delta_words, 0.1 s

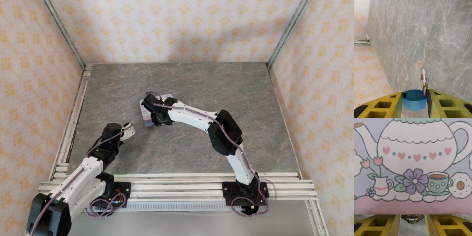R -71 885 489, -11 93 36, 96 1 28, 22. L -293 866 427, -20 59 78, 38 78 -49, 23. Camera 955, 0 87 49, 100 0 0

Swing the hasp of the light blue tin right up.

R right 5 down 9 near 7 tipnear 2 cw 1 tipright 2 close 5 L close 12
